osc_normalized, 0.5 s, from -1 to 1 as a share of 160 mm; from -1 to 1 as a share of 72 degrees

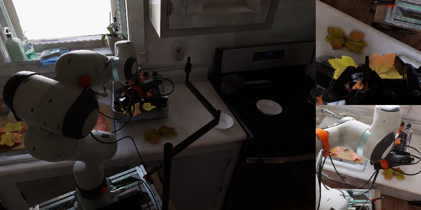R 189 -281 220, -10 -6 -99, -19 98 -4, 55. Camera -635 10 936, 71 -35 -61, -44 -90 1

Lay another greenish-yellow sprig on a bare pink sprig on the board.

[0.584, 0.443, -0.034, -0.025, -0.045, 0.275, -0.02]
